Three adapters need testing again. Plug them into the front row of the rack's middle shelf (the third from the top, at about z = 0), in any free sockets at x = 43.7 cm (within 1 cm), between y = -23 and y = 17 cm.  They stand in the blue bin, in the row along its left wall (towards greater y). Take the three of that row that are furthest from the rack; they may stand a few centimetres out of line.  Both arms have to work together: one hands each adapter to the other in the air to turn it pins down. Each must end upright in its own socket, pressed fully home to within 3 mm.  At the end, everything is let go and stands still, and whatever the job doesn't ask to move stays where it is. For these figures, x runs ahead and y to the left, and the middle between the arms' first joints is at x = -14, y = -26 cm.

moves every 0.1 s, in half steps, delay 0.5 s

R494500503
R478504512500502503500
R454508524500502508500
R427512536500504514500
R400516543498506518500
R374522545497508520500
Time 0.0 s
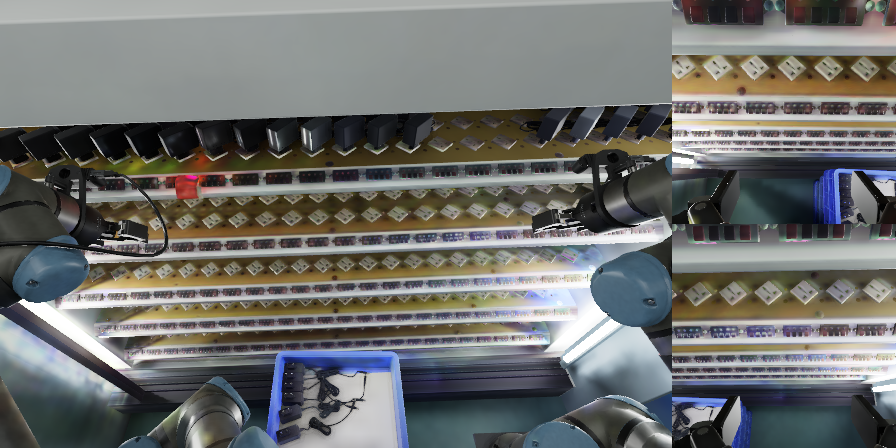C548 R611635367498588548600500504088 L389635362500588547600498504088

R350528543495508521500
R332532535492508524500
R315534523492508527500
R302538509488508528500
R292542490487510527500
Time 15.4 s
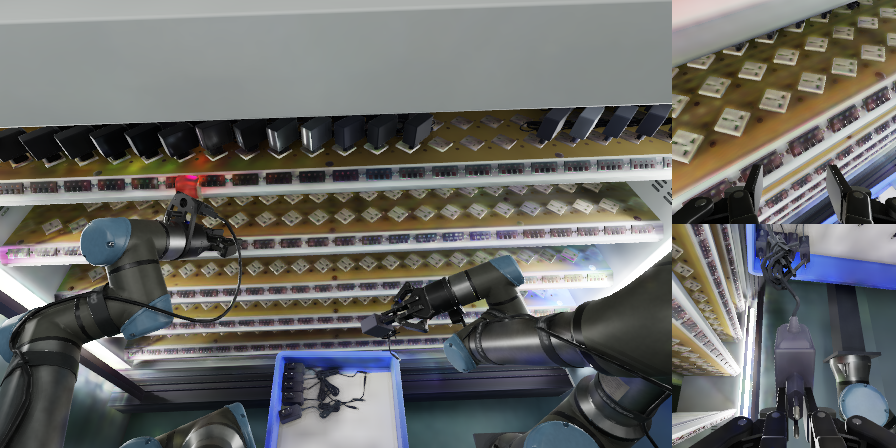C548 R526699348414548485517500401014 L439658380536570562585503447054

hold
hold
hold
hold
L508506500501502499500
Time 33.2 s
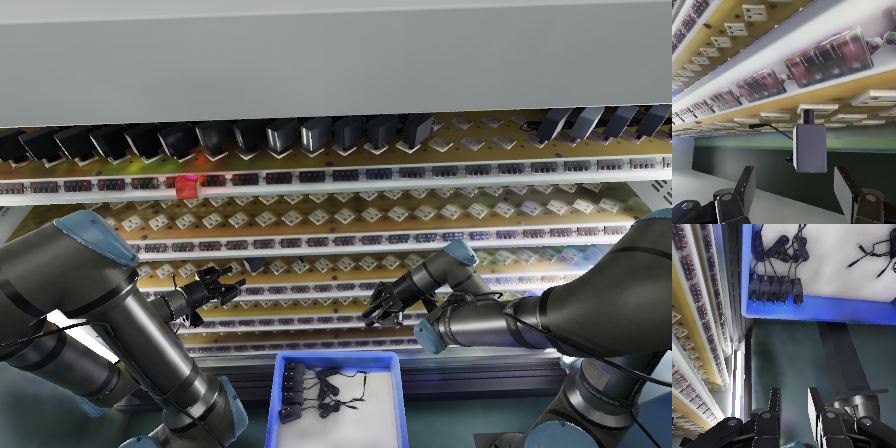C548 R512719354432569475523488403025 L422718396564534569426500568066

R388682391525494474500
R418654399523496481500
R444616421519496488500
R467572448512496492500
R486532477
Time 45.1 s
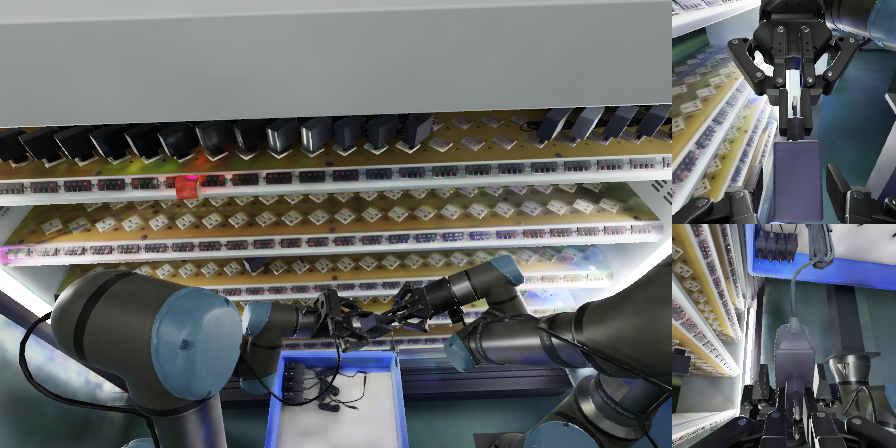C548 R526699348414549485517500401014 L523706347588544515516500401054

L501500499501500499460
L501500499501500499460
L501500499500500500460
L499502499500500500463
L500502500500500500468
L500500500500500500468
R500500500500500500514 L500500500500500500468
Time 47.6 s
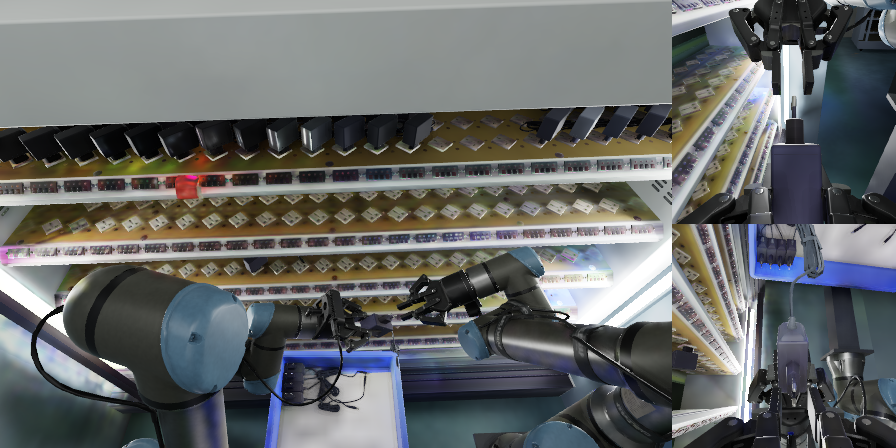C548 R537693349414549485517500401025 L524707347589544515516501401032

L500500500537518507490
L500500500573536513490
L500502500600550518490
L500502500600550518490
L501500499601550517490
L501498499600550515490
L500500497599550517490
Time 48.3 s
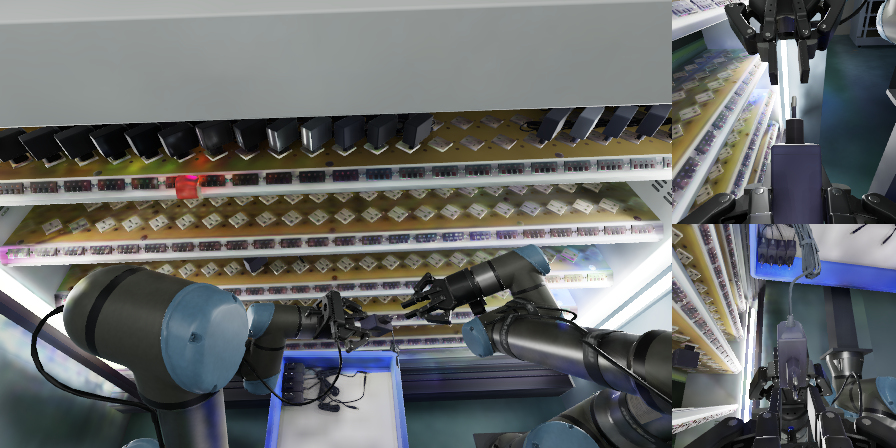C548 R538692349414549485517500401025 L524707347589544515510513401032

L500500500599550517490
L500500500601550517490
L499500501601550517490
L499500501601548517490
L500500500599548517490
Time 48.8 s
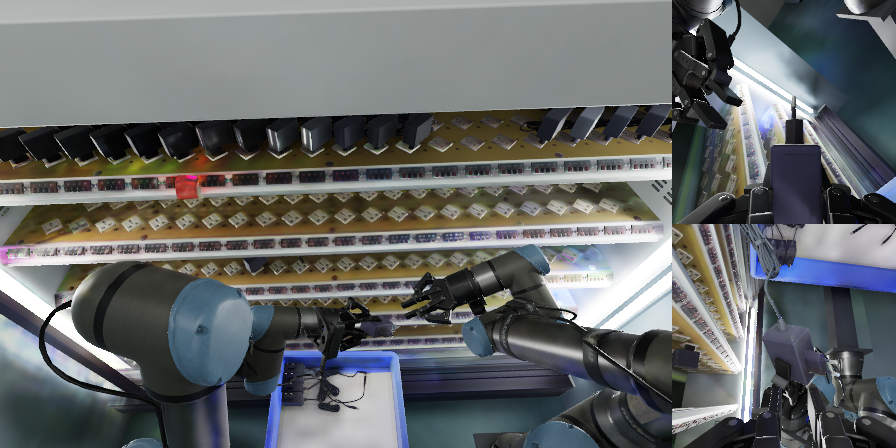C548 R538692350414549485517500401025 L524707347589544515471578445032

L500500500562532510490
L501500501527514505490
hold
L501496501
hold
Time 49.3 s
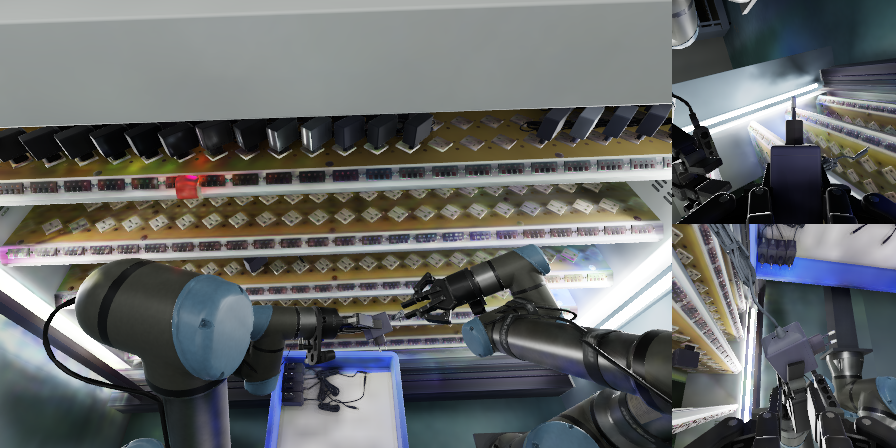C548 R538692350414549485517500401025 L524707347589544515453583530032

hold
hold
L494502522511498503490
L471508580541490511490
L435512652576482522490
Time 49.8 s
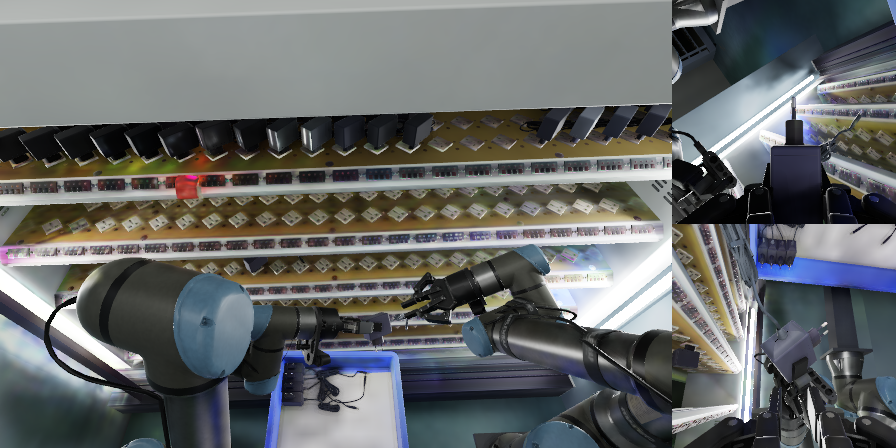C548 R538692350414549485517500401025 L524707347588544515455574550032

L400508702601474534490
L377498707604470542490
L376490675589468542490
L408490615560476531490
L455496551528488515490
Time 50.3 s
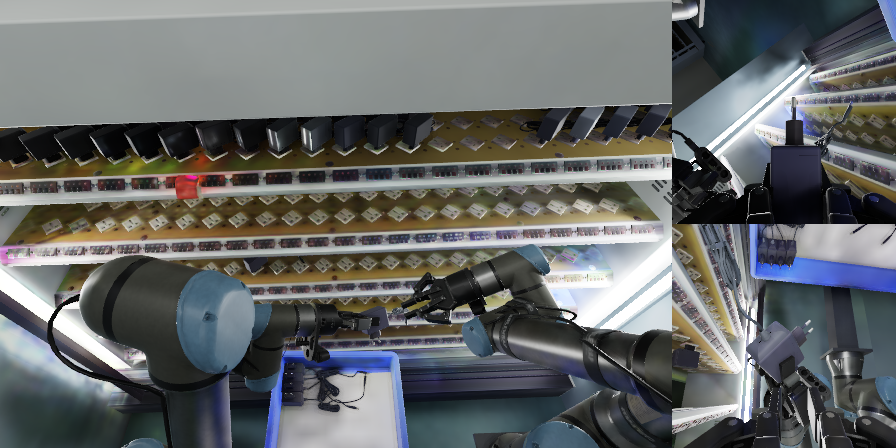C548 R538692350414549485517500401025 L521707355586544525450564559032

L488500514507498504490
hold
hold
hold
hold
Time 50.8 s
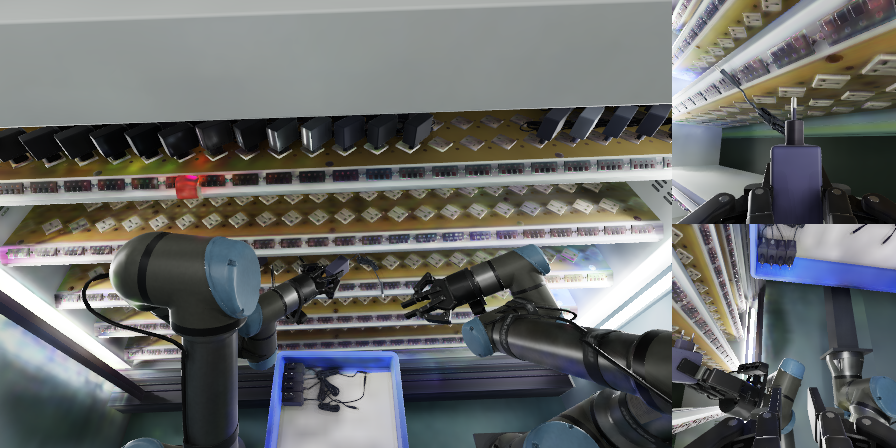C548 R538692350414549485517500401025 L498706392565535568427501569032

hold
hold
hold
hold
L492512529
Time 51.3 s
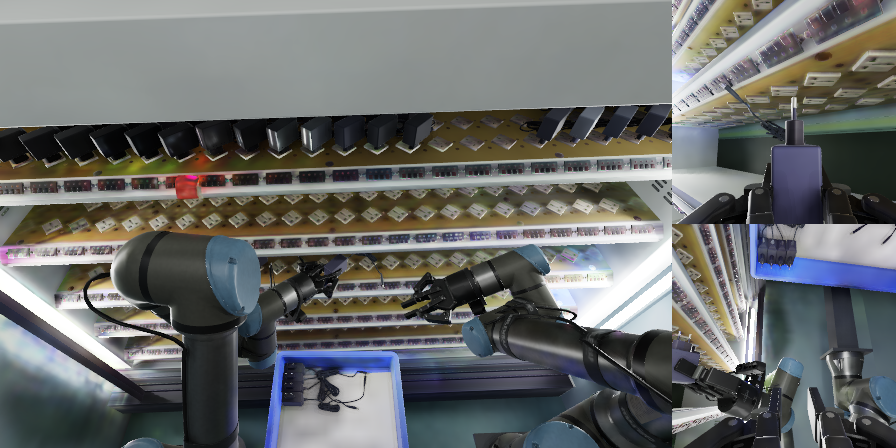C548 R538692350414549485517500401025 L497706393564534569427500568032

L469540593502498496490
L444568647503498494490
L443568634504498496490
L467538570
L491512517
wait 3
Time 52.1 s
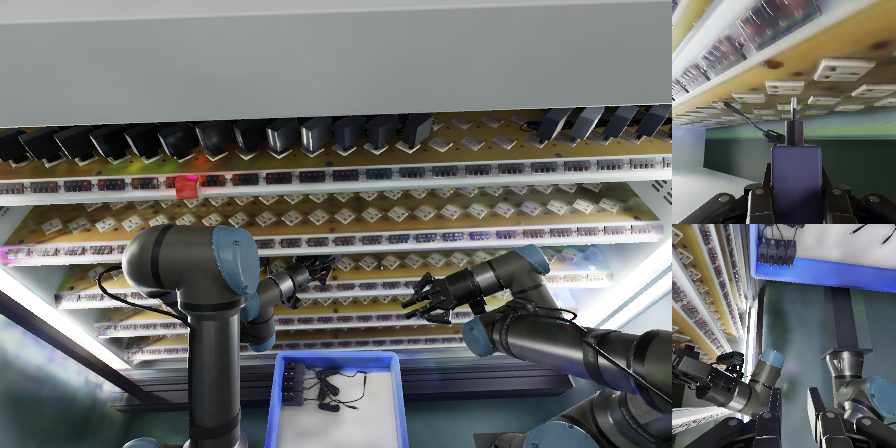C548 R538692350414549485517500401025 L491714410564532570426500568032

hold
hold
hold
L500506500
L501510499
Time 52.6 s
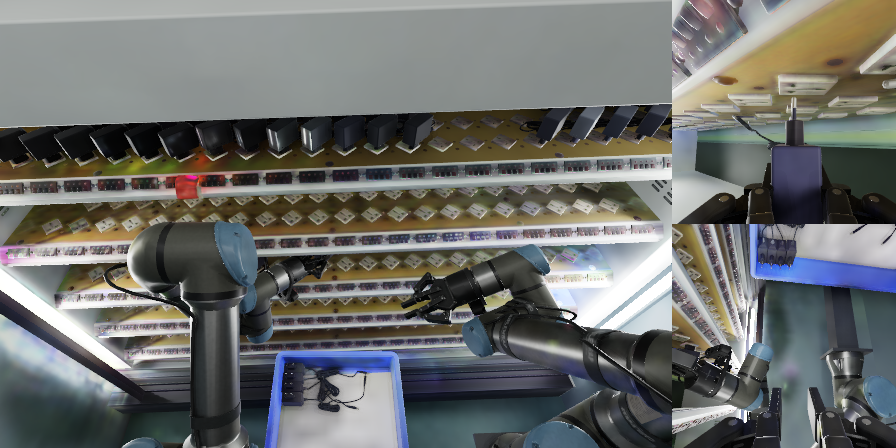C548 R538692350414549485517500401025 L488717416564531570426500568032

L501514499
L501512501
L501514501
L501512501
L500512500
L501510501
L501510501
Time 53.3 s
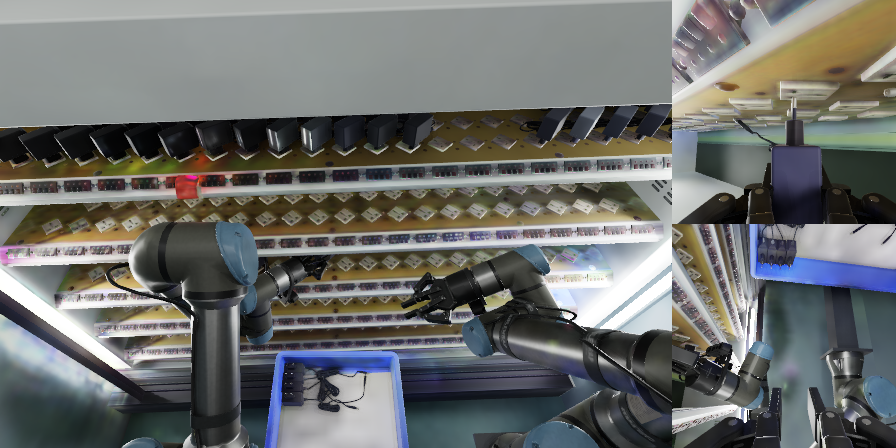C548 R538692350414549485517500401025 L488718415564531570426500568032

L501508501
L500508500
L500508500
L500508500
L501508501
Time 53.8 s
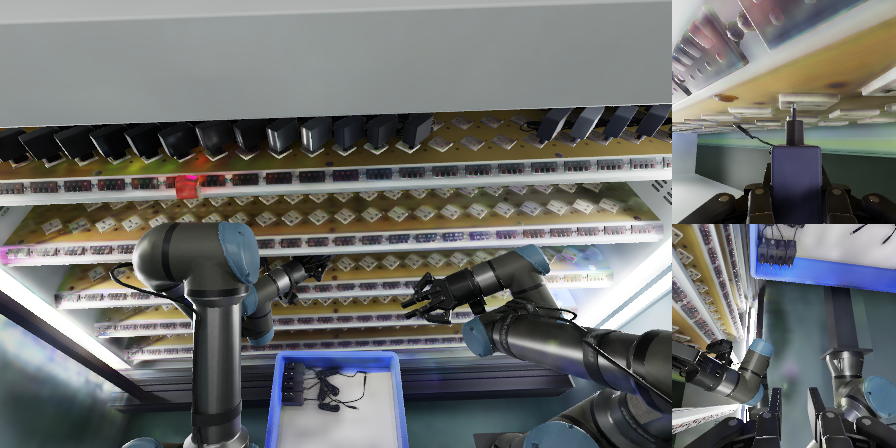C548 R538692350414549485517500401025 L488721415564531570426500568032

L501508501
L501508501
L500508500
L500510500
L500512500
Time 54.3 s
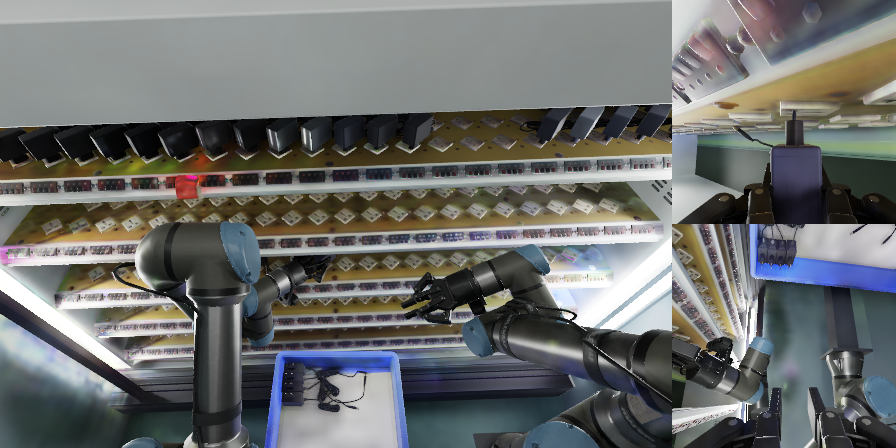C548 R538692350414549485517500401025 L488722415564531570426500568032

L500512500
L500510500
L500506500
L501504501
L501504501
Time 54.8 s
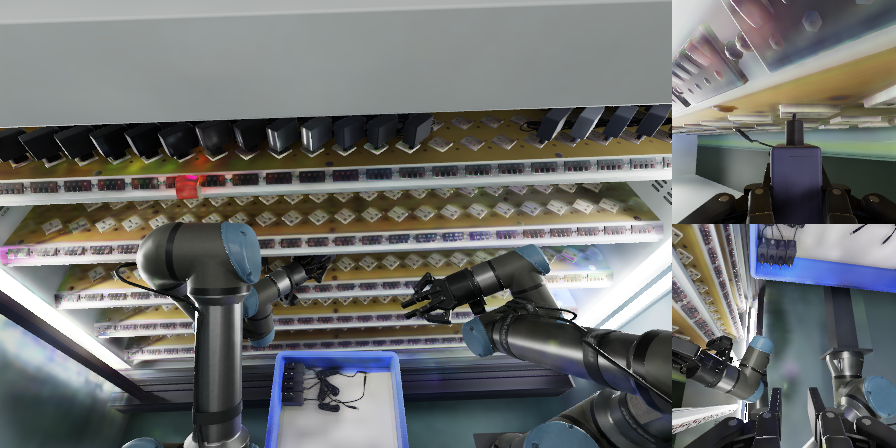C548 R538692350414549485517500401025 L488723415564531570426499568032

L500504500
L500504500
L500504500
L500504500
L500504500
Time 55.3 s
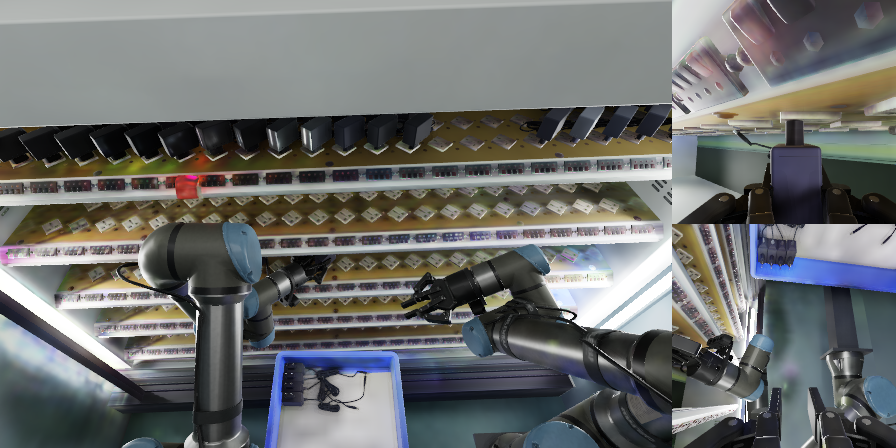C548 R538692350414549485517500401025 L488724415564531570426499568032

L500504500
L500504500
L500504500
L500504500
L500504500
L500504500
L500502500497500500534
L500500500497500500534
L500500500497500500534
L500498500500500500525
L500498500500500500514
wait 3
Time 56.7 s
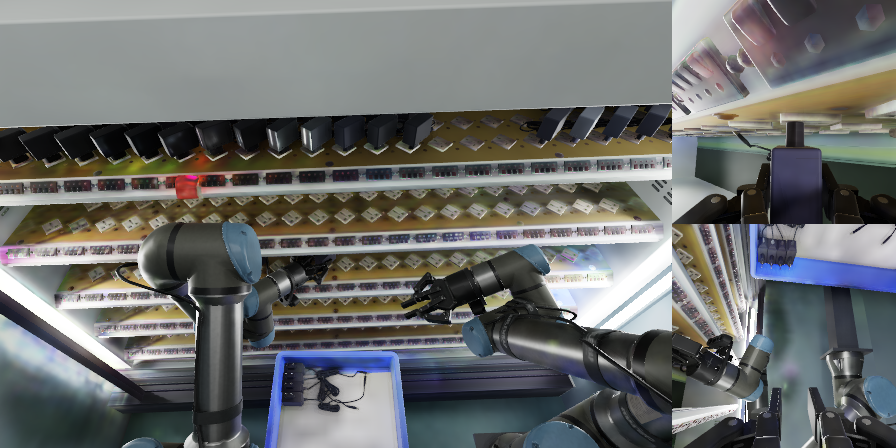C548 R538692350414549485517500401025 L488724415564532570426500568046

hold
L485494481
L452476435499500501500
L429460393498502504500
L436458398
L470476445
L492492486
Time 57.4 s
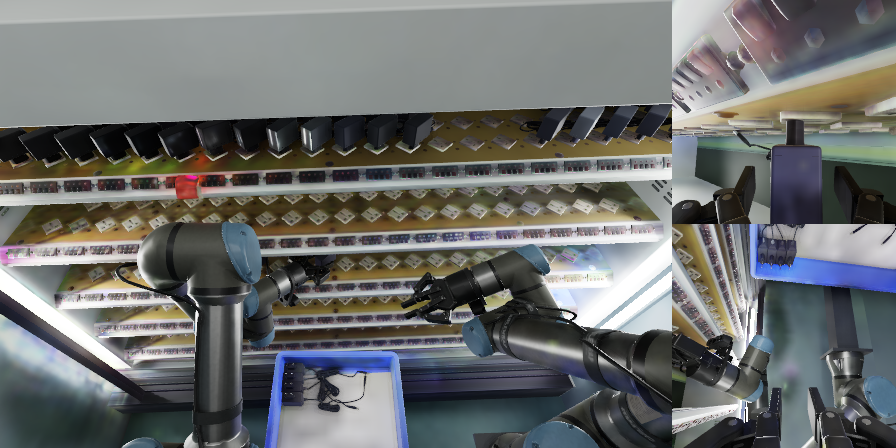C548 R538692350414549485517500401025 L488724415564532570426500568066

hold
hold
hold
R494508503499500499500
R473530512495500491500
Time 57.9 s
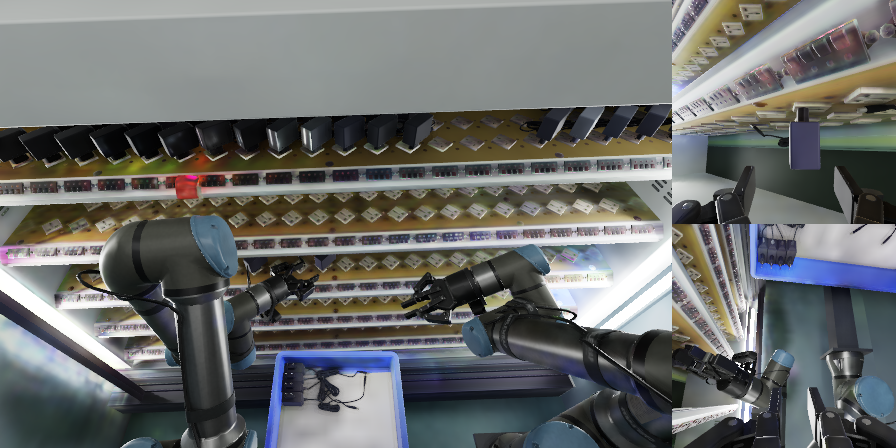C548 R538692350414549485517500401025 L477717399564534569427500568066

R441562525489498480500
R407596536485498467500
R377630536484498457500
R352660527487500452500
R331686514492500447500
R320704494496504446500
R317716470503506448500
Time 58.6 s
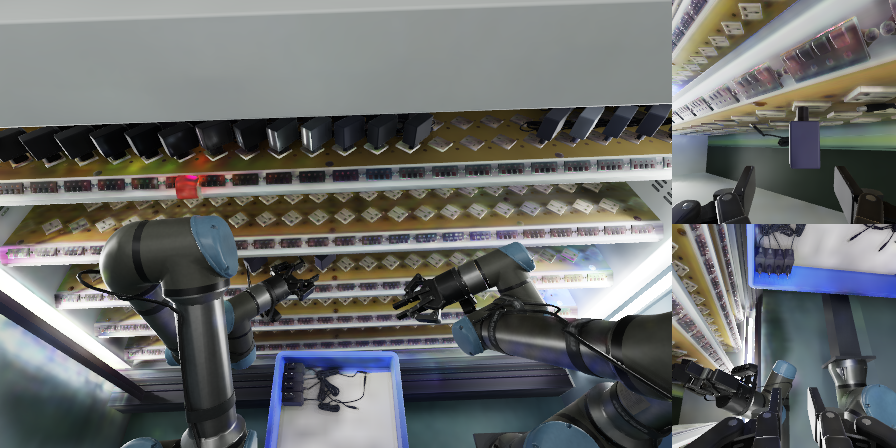C548 R532699352418555482517494402025 L478717399564534569427500568066

R325718446511508451500
R338714428518508458500
R358698417522510465500
R384678412522510474500
R410648417520508481500
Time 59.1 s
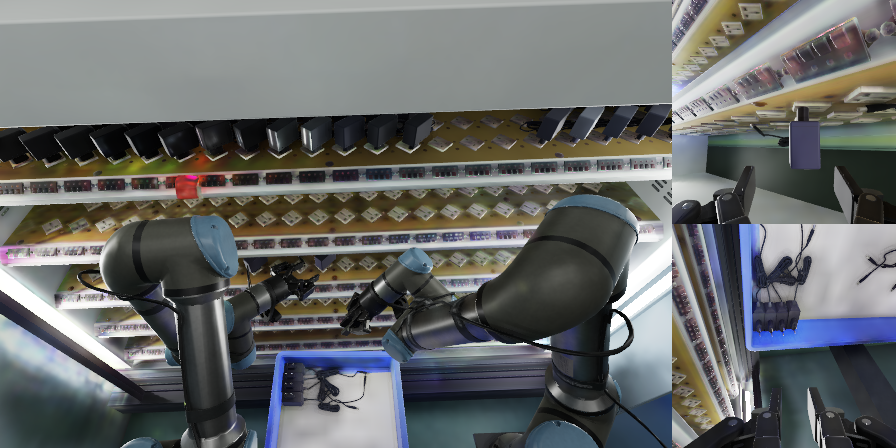C548 R496739356445581478511481402025 L478717399564534569427500568066

R440612433516506488500
R466568458511502495500
R485528481506502497500
R496506496
hold
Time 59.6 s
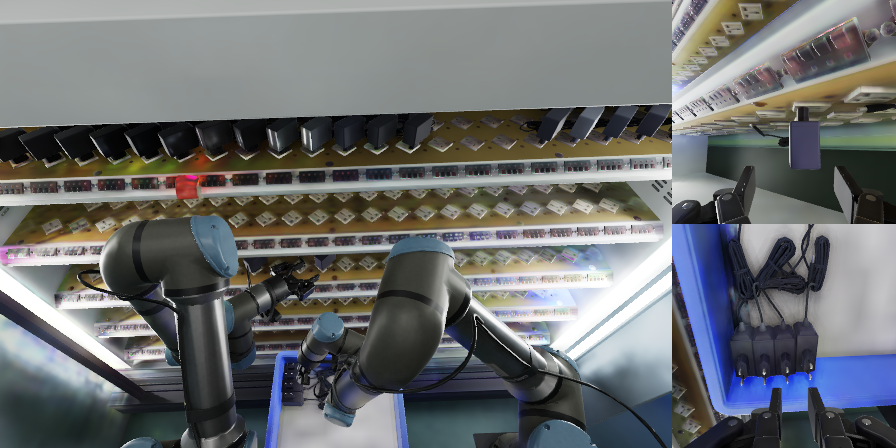C548 R463784339470595494500493400025 L478717399564534569427500568066

hold
hold
hold
R494510500 L500500500488494490489
R493518501 L500500500478488480489
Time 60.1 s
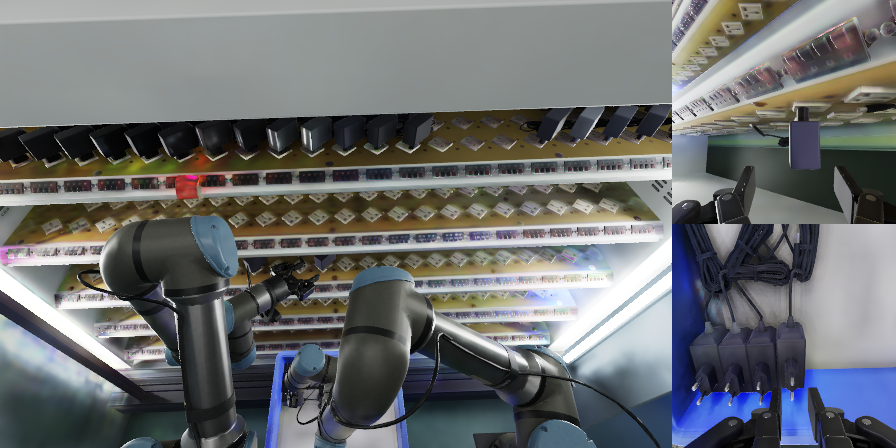C548 R457796332475597501497500400025 L478717399564534569427500568066

R492528500 L500500500472486471489
R496526498 L499498499477488475500
R496524498 L499500499478490477500
R497522500 L497500500481490480500
R497518500 L499498501485492484500
R499518499 L500500500471484470500
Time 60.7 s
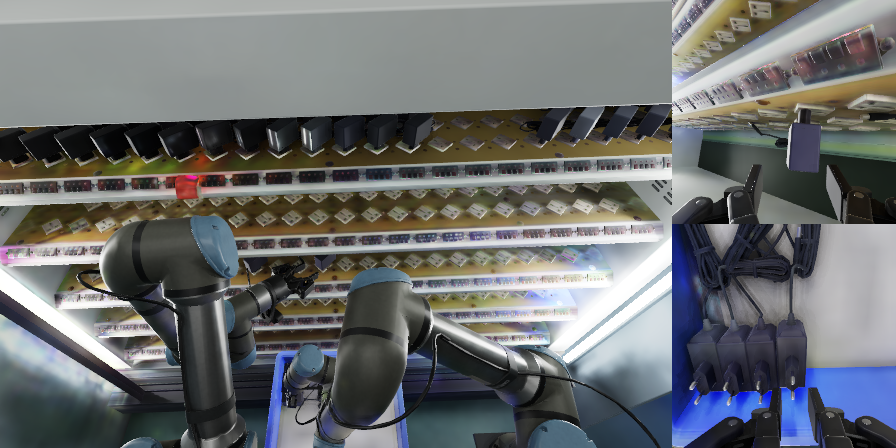C548 R456797332474597501497500400025 L478717399564534569424511565054

R499516499 L499500501456476454500
R500516500 L500498500453474448500
R500512500 L500500500457476455500
R500512500 L500500500460478458500
R499512499 L500500500460480458500
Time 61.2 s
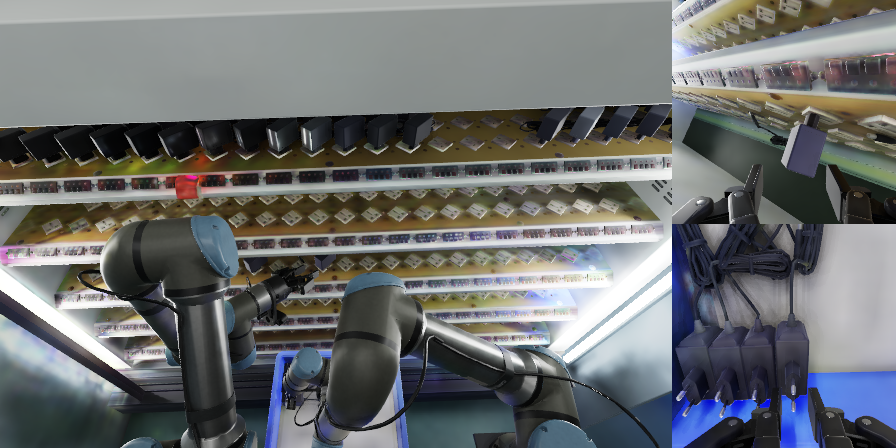C548 R455802332474597501497500400025 L478718399564534568424534555054

R499512499 L499498499467482462500
R500512500 L499498499470484468500
R500510500 L497498500472484471500
R500510500 L501500499474486472500
R500508500 L500498500477488475500
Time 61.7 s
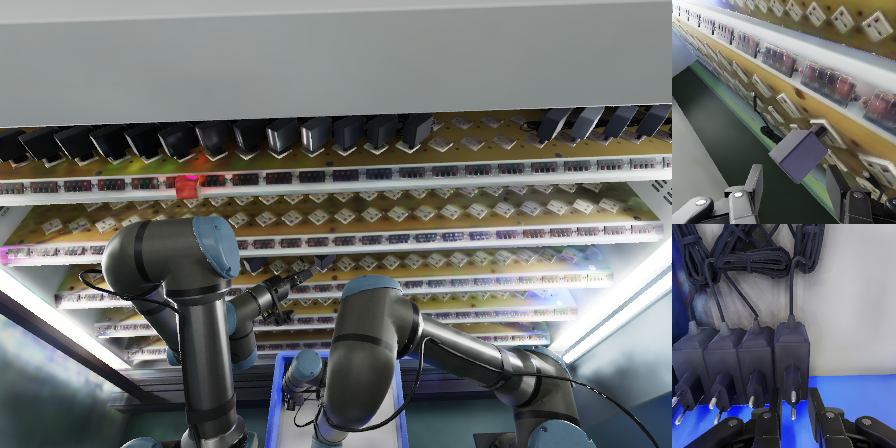C548 R455804332474597501497500400025 L478718399564534569437574522054

R500508500 L501500499478488477500
R500508500 L499500499478490477500
R501508499 L499498499485492484500
R501508499 L499500499485492484500
R501508499 L500500500483490483500
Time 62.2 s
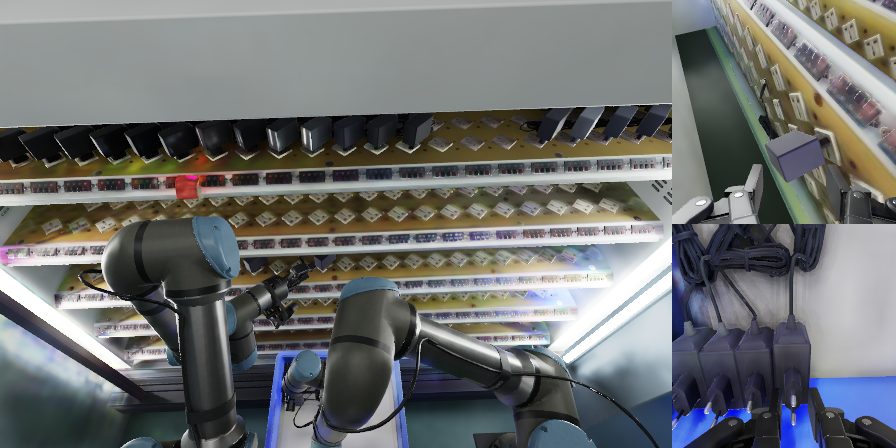C548 R454806332474597501497500400025 L477717399564534569456590496054

R501508501 L500498500479490478500
R500508500 L501500499479490478500
R500508500 L500500500479490478500
R501508499 L499498499479488478500
R500508500 L499500499479488478500
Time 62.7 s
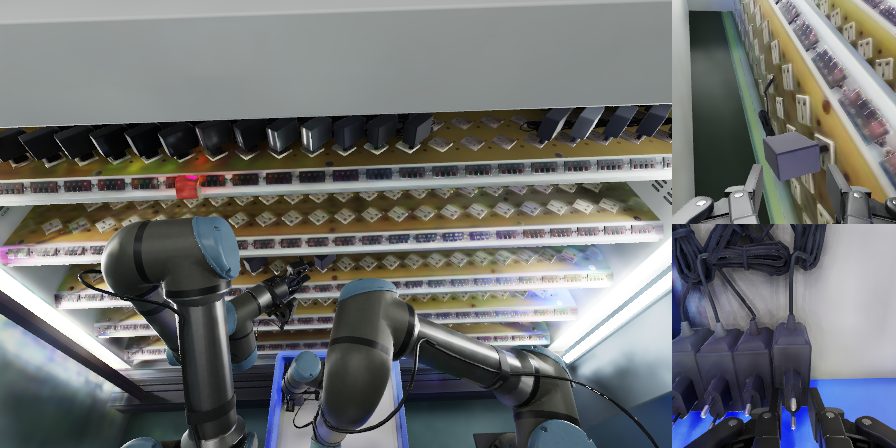C548 R454807332474597501497500400025 L477717399564534569471594480054

R501506499 L499498499486492485500
R503504500 L500498500494498494500
R503504500
R503504500
hold
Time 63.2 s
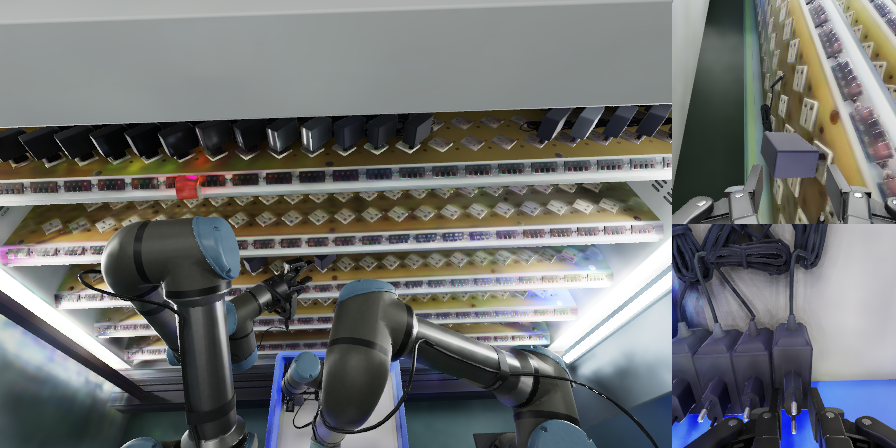C548 R453808332474597501497500400025 L477718399564534569490592463054

hold
hold
R503502500500498500476
R500502500500498500476
R500500500500498500477
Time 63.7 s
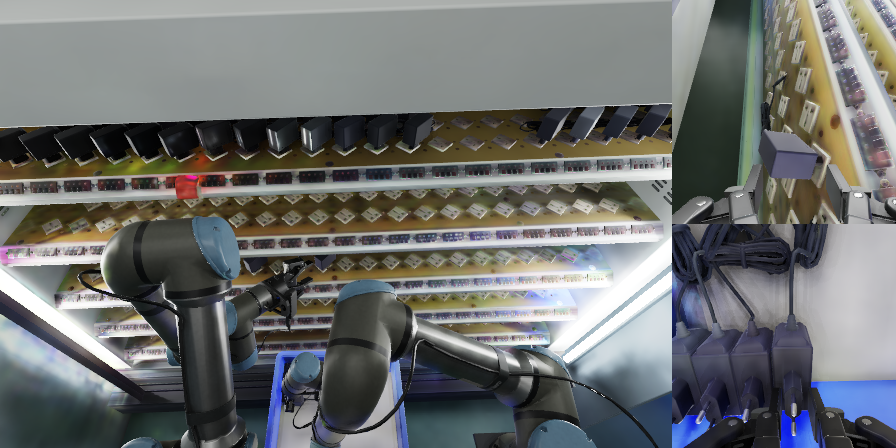C548 R453809332474597501497500400025 L478718399564535568494591459054

R500500500500500500486
R500500500500500500486
R500500500500500500486
R503488500
R504476499
R507466499
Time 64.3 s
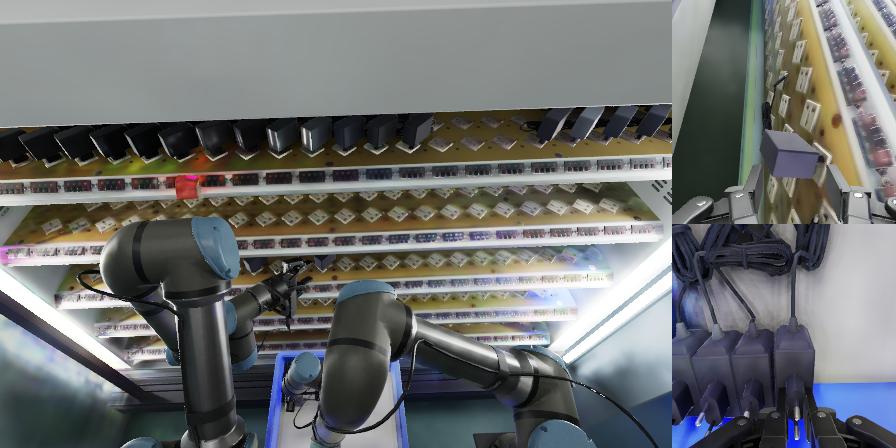C548 R454809332474597501498500400015 L477717399564535568494591459054

R504464499
R504464499
R503472500
R504472499
R504470499
R504464499
R504464499
R504464499
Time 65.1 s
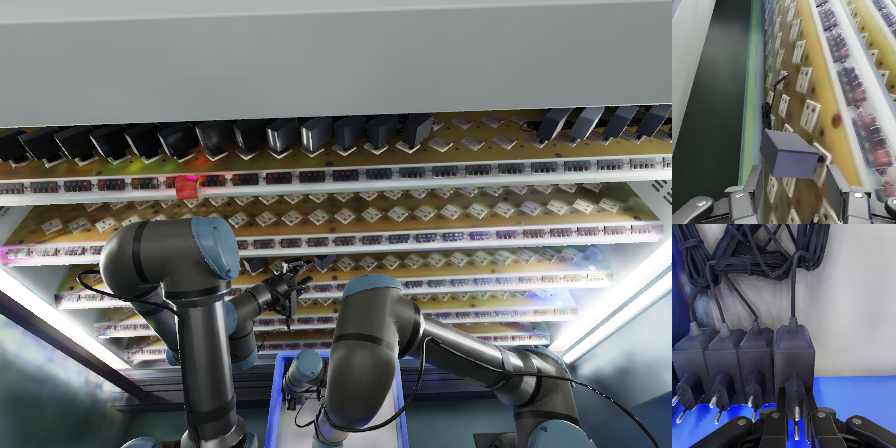C548 R455803332475597501498500400014 L477717399564535568494591459054

R503472500
R500484500
R499494501
R499496501
hold
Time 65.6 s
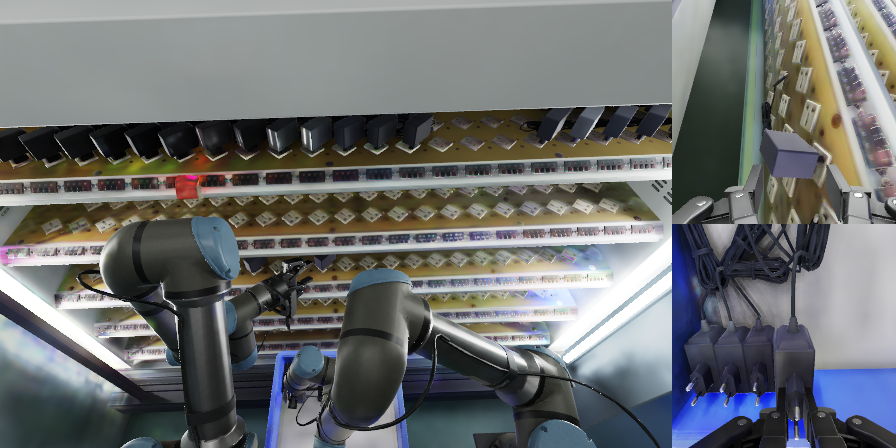C548 R457796331475597501498500400014 L477717399564535568494591459054

hold
hold
hold
hold
R504490504499500501490
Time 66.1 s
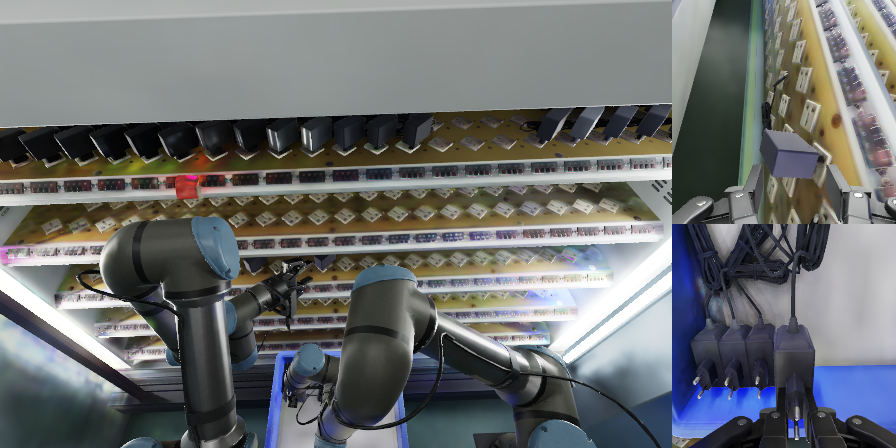C548 R457794331474597501498500400014 L477717399564535568494591459054

R516464520494500506490
R537424542487498512490
R562382562481496521490
R586346573478494529490
R608320576481494538490
R630300570483494546490
R648290558490492551490
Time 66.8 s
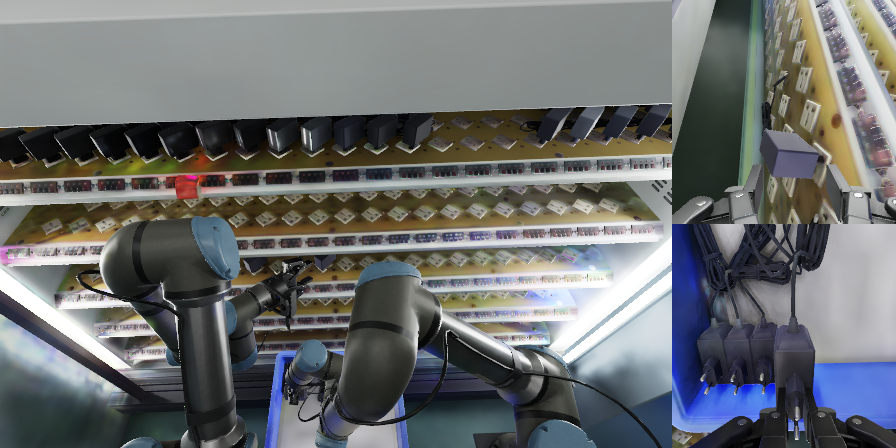C548 R459790333472596498498498400014 L477717399564535568494591459054

R659286540496492554490
R662296520503492555490
R657312497508494553490
R643338483513496548490
R621366474516498540490
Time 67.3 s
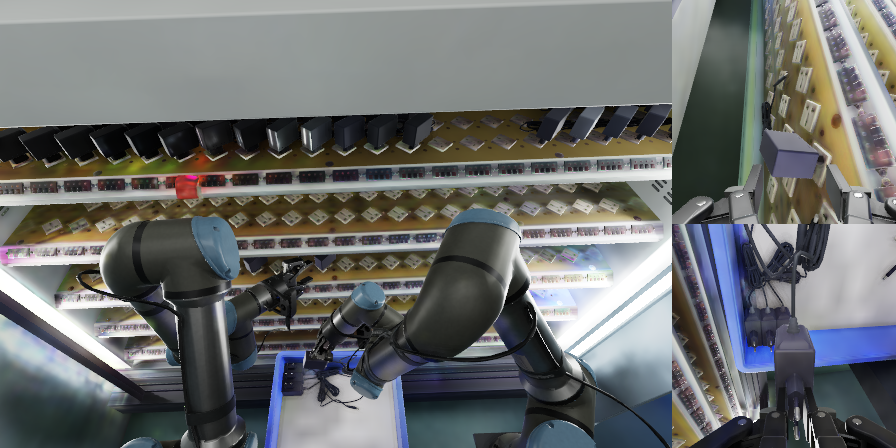C548 R482752349448584483506484402014 L477717399564535568494591459054

R590402473513500531490
R556440477509500519490
R523476489504500507490
R506496497
hold
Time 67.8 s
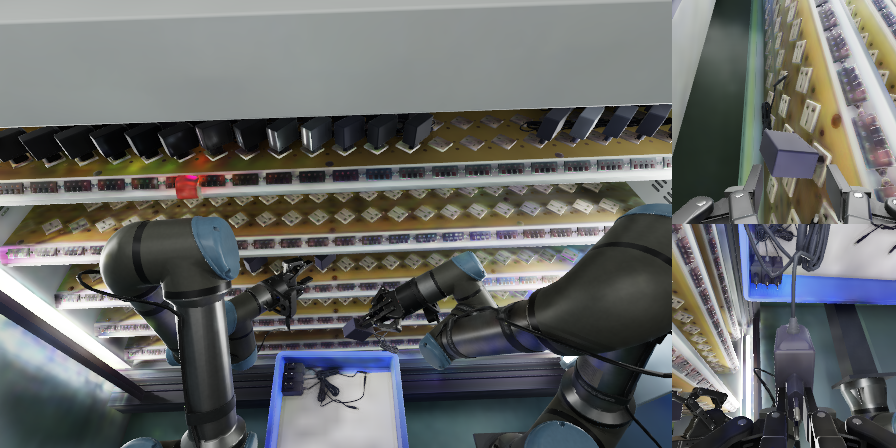C548 R517709351420557482516493402014 L477717399564535568494591459054

hold
hold
L504498496497500497500
L517494486489502491500
L538486470476504484500
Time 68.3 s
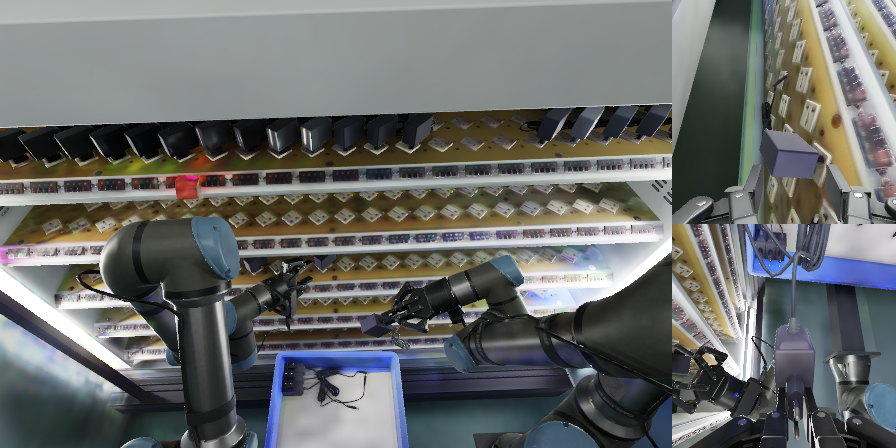C548 R526699347414549485517500401014 L477717399564535568494591459054

L556478452464506476500
L570472434454506472500
L577468416446508469500
L582466400439508467500
L581462388433508467500
L577464380430506470500
L570464376431504474500
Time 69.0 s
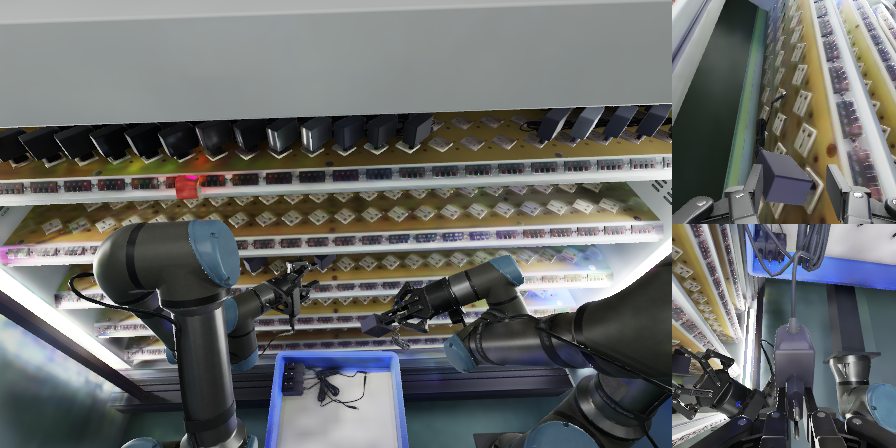C548 R526699347414549485517500401014 L484715393570538561503583445054

L563468377436502478500
L551472385441502481500
L541476401449502487500
L528482422461502490500
L518488450476502495500
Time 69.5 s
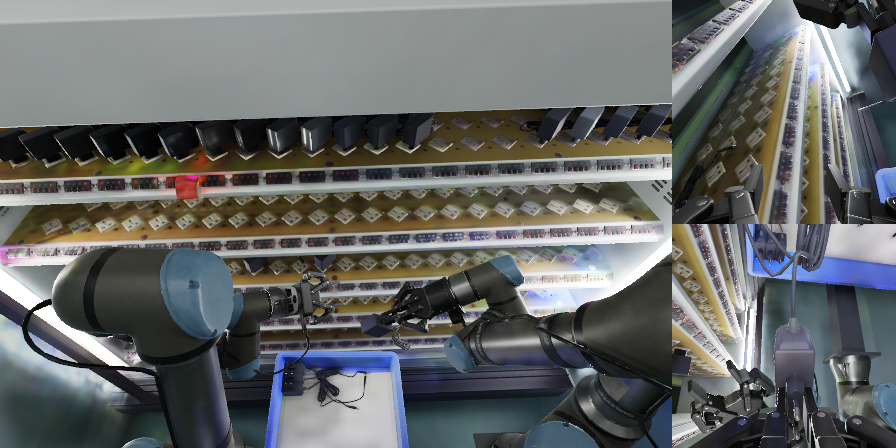C548 R526699347414549485517500401014 L502707369583544536516544411054

L506498478489500497500
L503500494
hold
hold
hold
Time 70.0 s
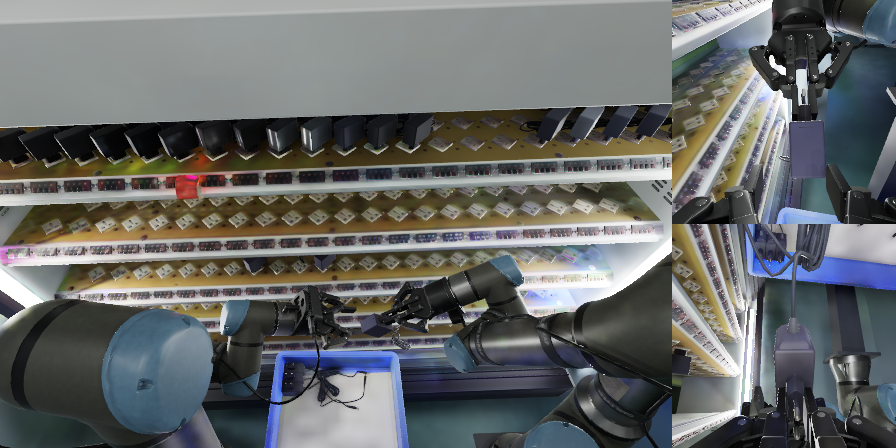C548 R526699347414549485517500401014 L511701347588544517517503402054

L514508503
L545520510501502501500
L575534512
L572534506503504500500
L540522501
L511506500
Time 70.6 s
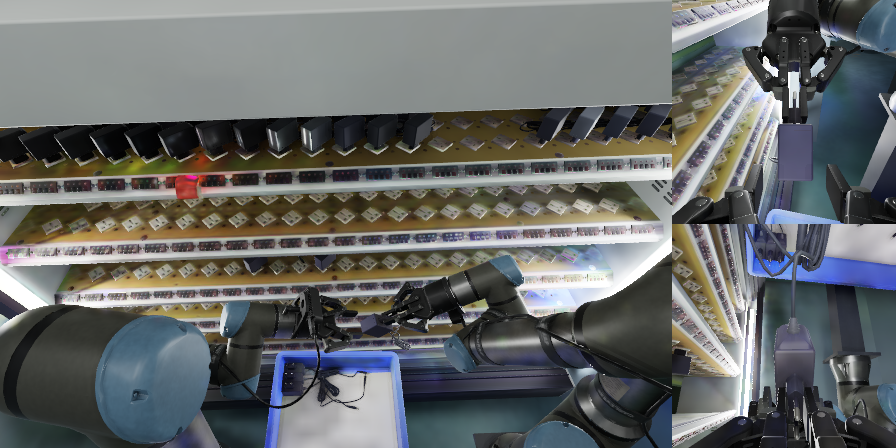C548 R526699347414549485517500401014 L512701345588544516518500402054

hold
hold
hold
L500500500500500500460
L501500501500500500460
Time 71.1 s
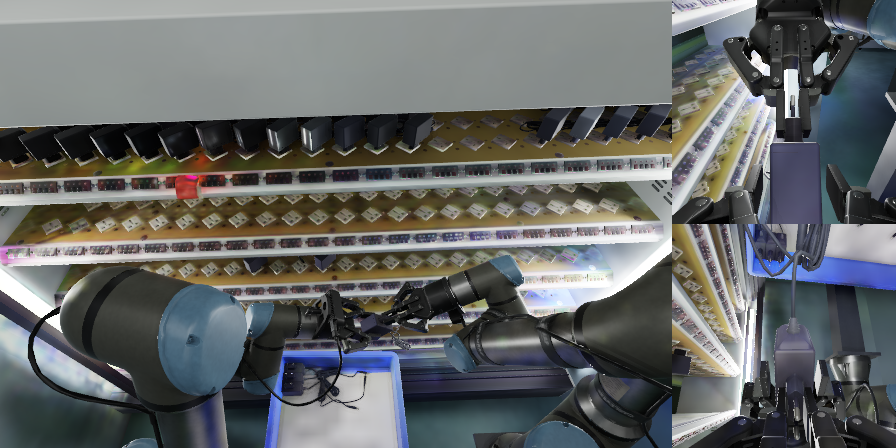C548 R526699347414549485517500401014 L524707346589544515516501401054

L500500500500500500460
L500500500500500500463
L500500500500500500468
L500500500500500500468
R500498500500500500514 L500500500500500500468
R503498500500500500510
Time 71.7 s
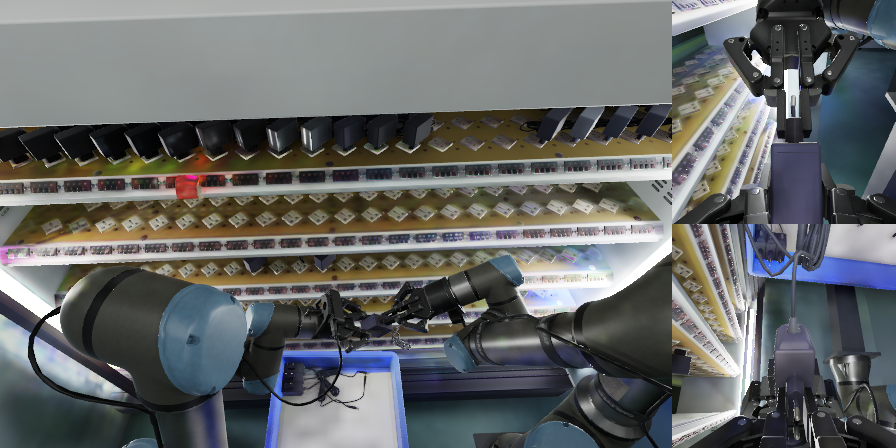C548 R526699347414549485517500401014 L524707347589544515516501401034

R503498500500500500511
hold
hold
hold
hold
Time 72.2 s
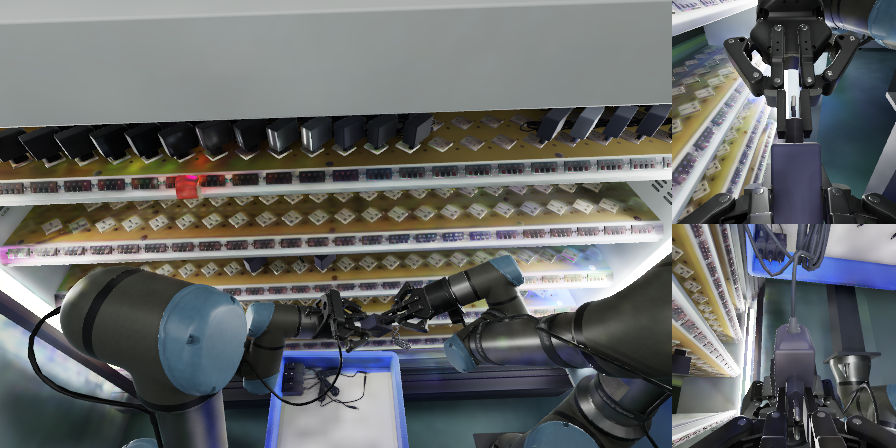C548 R526699347414549485517500401018 L524707347589544515516501401032

R507496502
R524488508
R545476513
R558466511
R558466509
R542474504
R520486503
